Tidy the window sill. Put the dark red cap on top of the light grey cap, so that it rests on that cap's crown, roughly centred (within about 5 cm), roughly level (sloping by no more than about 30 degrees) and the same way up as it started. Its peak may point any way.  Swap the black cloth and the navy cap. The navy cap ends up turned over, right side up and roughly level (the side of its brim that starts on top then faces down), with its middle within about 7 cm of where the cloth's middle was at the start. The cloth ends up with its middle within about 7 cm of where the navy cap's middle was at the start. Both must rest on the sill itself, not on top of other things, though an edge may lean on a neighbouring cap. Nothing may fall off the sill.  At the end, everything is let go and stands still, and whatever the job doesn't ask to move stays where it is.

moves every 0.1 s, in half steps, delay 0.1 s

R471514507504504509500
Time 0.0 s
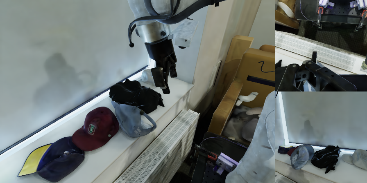C534 R529576368535594500461515409087e613498319

R442528513507506521500
R399550522513512535500
R370568527516518546500
R354578526517520550500
R348580526517522552500
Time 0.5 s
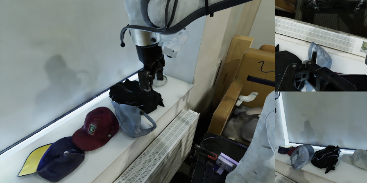C534 R514583373517598506454513412087e611498320

R347582528517522552500
R349582529517522552500
R352586532516522548500
R356590539514520545500
R363600547513516535500
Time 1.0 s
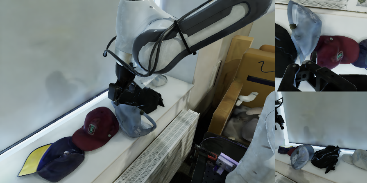C534 R484598378484597517441505419087e600497325

R369610553511512528500
R389606550506508516500
R402596546502506509500
R419572538499504504500
R433554533
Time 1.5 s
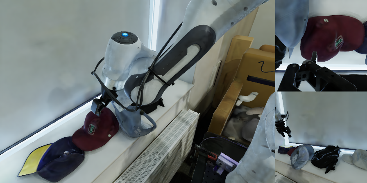C534 R466617386473593524436501423087e580500337

R449532525
R463518521
R475506516
R484500514
R489496511
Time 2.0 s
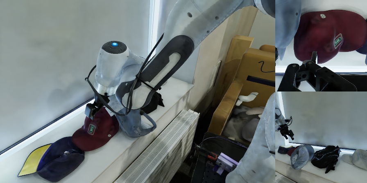C534 R459624388473593523436500423087e571503343

R491496510
R493496511
R493496509
R493498509
R496500505
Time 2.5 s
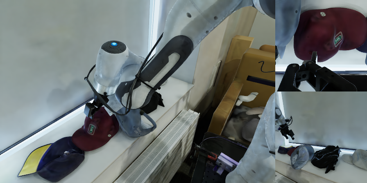C534 R458623389472593524436500423087e570504343

R497500503
hold
hold
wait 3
R488516520500500500490
R477532539502500501490
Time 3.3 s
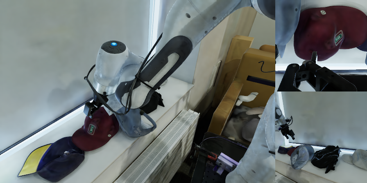C534 R458623390472593524435500424086e569504344

R462564562502498501482
R452590576500498500489
R459606559498500501491
R467612537
R477594516
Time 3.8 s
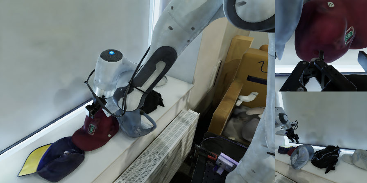C534 R453635400471593524435500424066e561510351

R484572504
R486544498
R488528499
R490516497
R492512498
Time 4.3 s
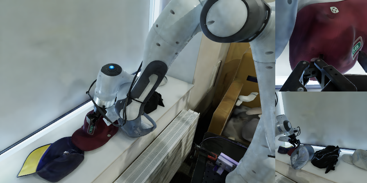C534 R452647401471593523436499423066e553517355

R494508498
R494506498
R494504498502500499460
R494502498502500499460
R497502497502500501460
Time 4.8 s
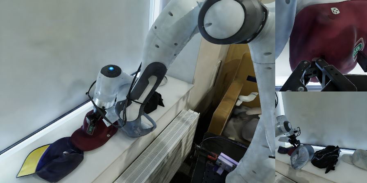C534 R451648401471593524436500423058e552518355

R499502496500500500460
R502504499500500500460
R505502504501500498464
R505502504501500498464
R505500504501500498464
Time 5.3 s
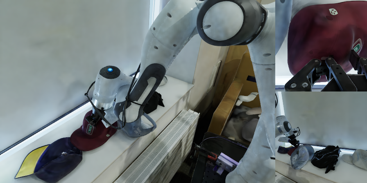C534 R450648401471593524436500423036e551518354

R503500503
hold
hold
hold
hold
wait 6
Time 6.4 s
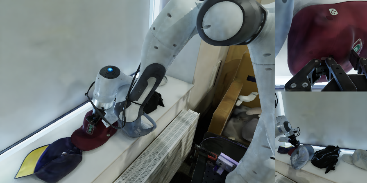C534 R450649401471593524436500423036e551518354

R498478493
R491458489
R488414484
R485376479
R489338480
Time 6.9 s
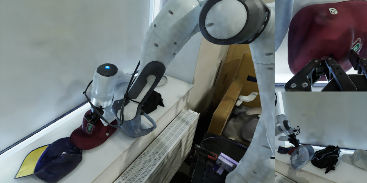C534 R449645401473593525435502424036e553516353

R498316485
R510308494
R520310503
R541340540497502503490
R559370572499504504490
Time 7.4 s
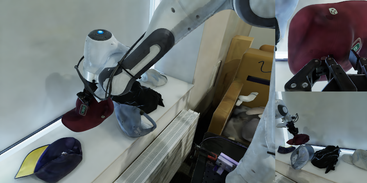C534 R448614402473593526435502424036e565507348

R575422606499506504490
R582460624499508504490
R584486631499508504490
R582496632499508504490
R578498631498508506490
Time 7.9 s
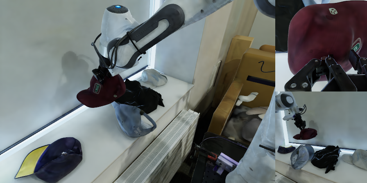C534 R463602425475593528430502429036e574503348

R572500632498508506490
R566500638500508508490
R560498643502508509490
R557498648502508509490
R554498650504508509490
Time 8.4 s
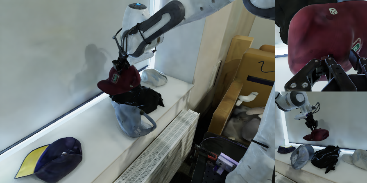C534 R481603451478593529425502434036e575505354

R554498652504508509490
R555498654504508509490
R545498637502506509490
R536496620502504507490
R519496588502502507490
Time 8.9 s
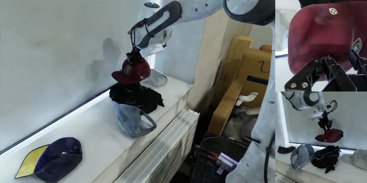C534 R496604477478592532420502439036e575509364

R507494566500502506490
R494492538500500506490
R488490522500500506490
R487488511500498506490
R488488507500498506490
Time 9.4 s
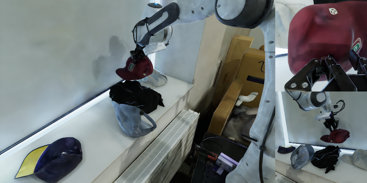C534 R500605487479592533419502441036e574513370

R488488505
R488488505
R490490506
R493494504
R496498501
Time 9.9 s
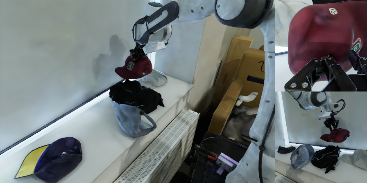C534 R498604488476592533420500441036e574513370

hold
hold
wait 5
R519504530500514500490
R537508556500528500490
R564514600500552500490
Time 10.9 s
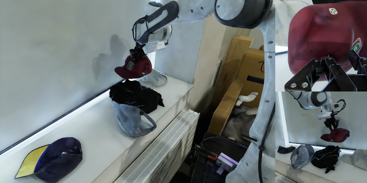C534 R499604489476591533419500442035e574514371

R582520631501568498490
R590524649501578496490
R588524657501582496490
R579532657502580494490
R574538653504578495490
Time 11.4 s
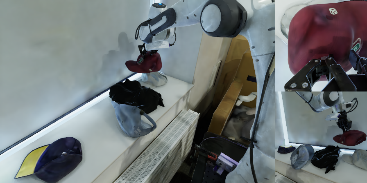C534 R516607511490592538402497480035e570523380

R553564624504560493490
R532588596506542493490
R512598561506526493490
R502596538504516495490
R499570527505510495490
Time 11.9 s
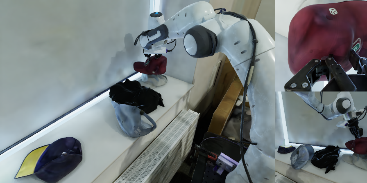C534 R526622528503592538400499509035e566541392

R498546522507508498490
R499524518507506498490
R501514513507506498490
R506514510505506497490
R506514508505506497490
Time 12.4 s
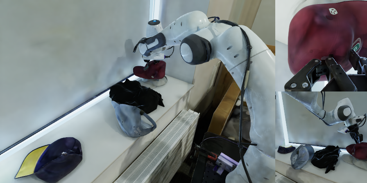C534 R525630530503592539401499511035e564547395

R506514508505504497490
R506512508505504497490
R506512508505504497522
R507512506503506497522
R507512506503506497522
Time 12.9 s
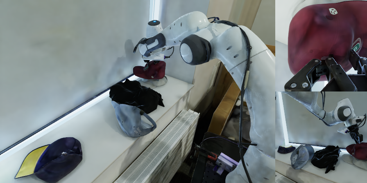C534 R525631530503592539401499511039e564548395

R505508505503504497516
R505504504503502497507
R504502501
hold
hold
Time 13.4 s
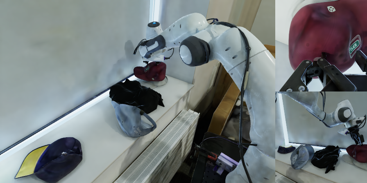C534 R526632531505592540401500513058e564549396

hold
hold
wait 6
R502478492
R501454488
R479428455
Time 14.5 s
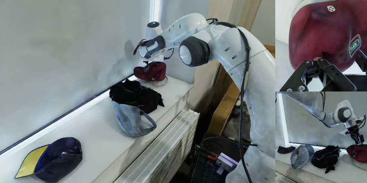C534 R526632532505591541401500513057e563548395

R459408422
R431410381496496501500
R414416352493494502500
R411436334487480503500
R415454327484470504500
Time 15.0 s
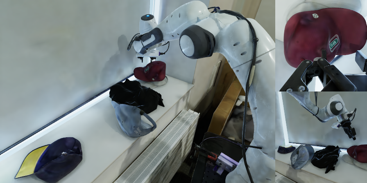C534 R514619520504591542400500509057e561537387

R420470324479456507495
R420480324477442508495
R420484324474434512494
R415484325473430513500
R414482329473428515495
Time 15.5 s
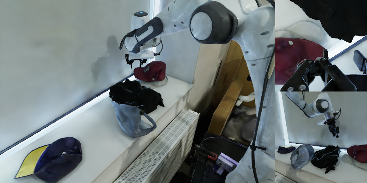C534 R495617491491595530402496482051e562523375

R414482331475428516500
R413482333475428514495
R416480332473428513500
R415478334473428513495
R415476335473428513500
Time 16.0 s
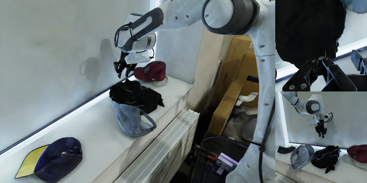C534 R476619462475597508419484444043e565517370

R414478339473428513495
R411478341473428513500
R407486348475432514495
R401494355477438516500
R396514364479446515500
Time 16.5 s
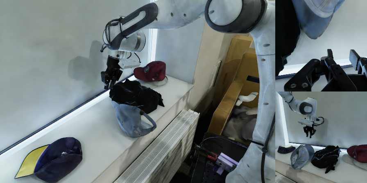C534 R460620431473595482449470420036e563517369

R393532369482454514500
R391552377485468510500
R392566381487478509500
R400562404491486510500
R412556422495492509500
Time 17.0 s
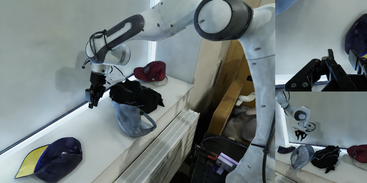C534 R444631405476592469468462413035e556523369

R428536447495498509500
R440520463496500507500
R452504478496502507500
R460494489496502507500
R468486495496502505500
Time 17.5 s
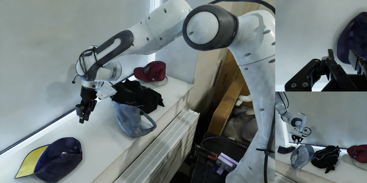C534 R436641395476591468471462412035e549529369

R471480498496502505500
R475478499496502505500
R475478499496502505500
R477480500496502505500
R477480500496502505500
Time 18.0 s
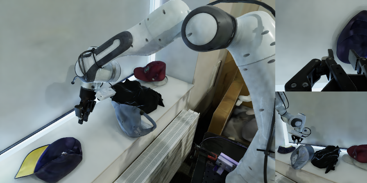C534 R435642395475591468471461412035e548530369

R480482499496500505500
R486488498
R494496498
hold
R503502497
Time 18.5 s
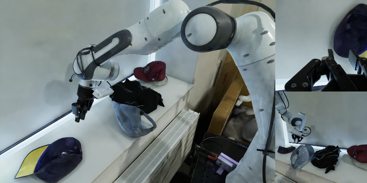C534 R432639395472590467471460413035e548530369

R505500497
R505498497
R504496499
R504496501
R504498501
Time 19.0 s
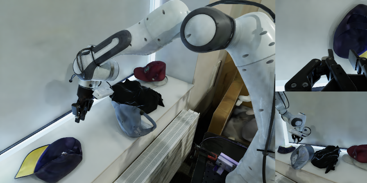C534 R432640394473590467471459413035e548531369

R504498501
hold
hold
hold
hold
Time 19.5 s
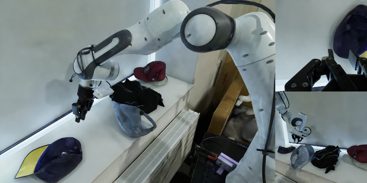C534 R432639395473590466472459413035e547531369

hold
R492524490500502500500
R482550483500504500500
R470586473501506498500
R455614467502510501500
R451618468502510501500
R450610472502510501500
R457582484504508501500
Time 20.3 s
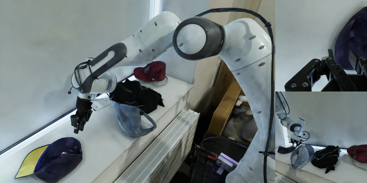C534 R429654388474590465472458414035e543537370

R462558496504508501500
R468538504504508501500
R473528507506508500500
R477522508506508500500
R479518507506508500500
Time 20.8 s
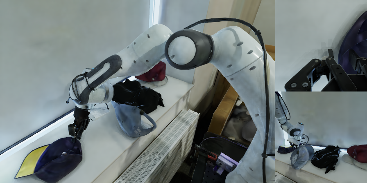C534 R425662385473589464472457414035e539544371

R483516508506506500500
R485514508506506500500
R487514509506506500465
R487514509506506500465
R490512508505506497468
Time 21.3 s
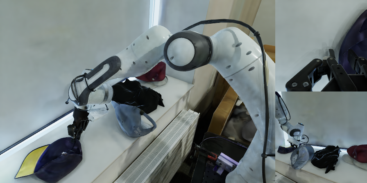C534 R424663385472589465471457414027e538545371

R493510504505504497478
R498508506504502499486
R501508504502500499489
R503508503501500498490
R503506503501500498491
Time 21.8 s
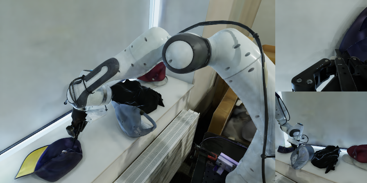C534 R423664385472590467469459414008e537546370

R503506503500500500492
R504506501
R504504501
R504504501
R504504501
R504504501
R504504501
R504504501
R504504501
R504504501
R504504501
R504504501
R504504501
R504480501
R504456501
R507422489502476499492
R508388477505454497492
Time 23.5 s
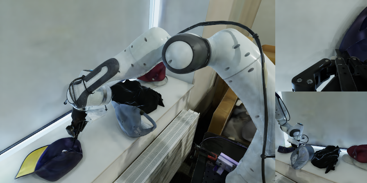C534 R422664386472590468469460414008e537546369

R511374460507428498492
R510374447509412498492
R508398440510404501492
R506422439512400503492
R504440441511398505492
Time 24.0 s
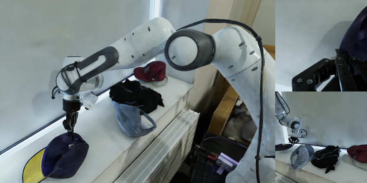C534 R423648381489594467509468406008e537543367

R503452443511396505492
R505460445505396505492
R507466444501396504492
R513470445497396503492
R515470446496396505492
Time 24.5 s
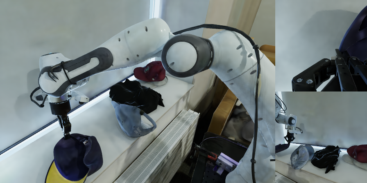C534 R425643371507596474564476427008e533545362

R519472445495396503492
R524470444494394500492
R533474441493394496492
R537478440492396492492
R544484439492396490492
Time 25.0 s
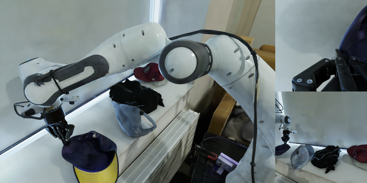C534 R429643362521597485595476479008e530548357

R548486439494396486492
R552490440494396486492
R558492439494396484492
R562512440497396482492
R565526443498396483492
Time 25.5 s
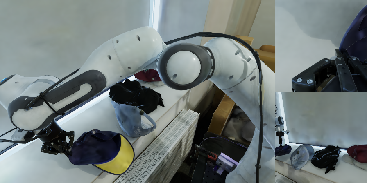C534 R434646352532595503587469539008e527548350

R563546451500408485492
R555562459499420489492
R542550474496446493492
R532536488495466495492
R521516498494482498492
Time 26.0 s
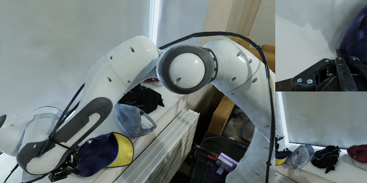C534 R442661343533592521558462573008e526548346

R512506501494488498492
R509500498494490498492
R507498498494492498492
R507498498494492498493
R507498496494492498493
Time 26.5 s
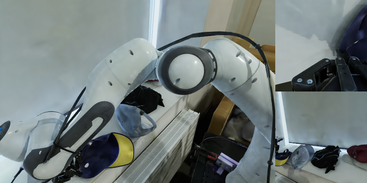C534 R443664344533592523555462574007e526548346

R507496496494492498493
R507496496492492498493
R507496496492492498493
R507496496494494498493
R507496496494496500493
R507496496494498500493
R507496496
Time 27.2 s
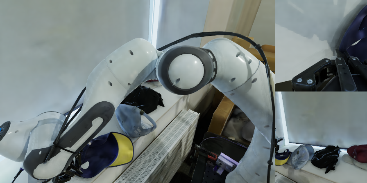C534 R443664344533592523553462576007e526548346

R507496496494498500517
R507496496496498501517
R507496496496498501516
R509494496496498499507
R509488496
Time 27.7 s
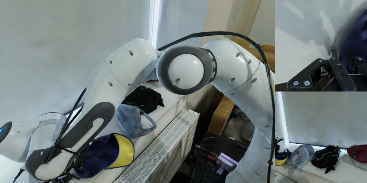C534 R443665344532592522553463576024e526548346

R507488496
R507488496
R505488497
R503490497
R501492498
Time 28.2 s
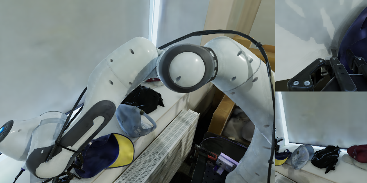C534 R444664344533592521552464577023e527547346

R501496498
R495482496
R491468493
R491424493488502515500
R493386496477504529500
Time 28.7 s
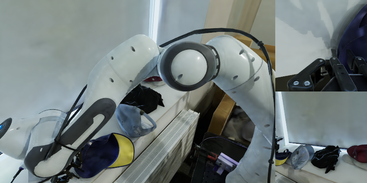C534 R443661343532593520553465577023e529544347

R507354521468514547500
R527338547466522557500
R557354588477540546506
R580378617490556530506
R584404631498568514508
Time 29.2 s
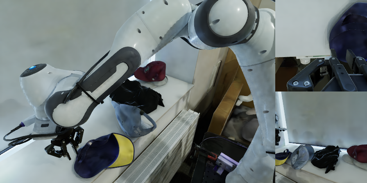C534 R442636349505600498569498572027e547523356

R576418631503576505500
R566426630504580501508
R558430634504582501500
R561438641502580499507
R564444646502578499500
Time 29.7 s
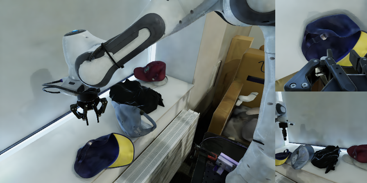C534 R456621377500600497594501533037e564510355

R565454647501574496507
R565464647501572496500
R564474646499568496505
R559478647499566498500
R556482650499564498505
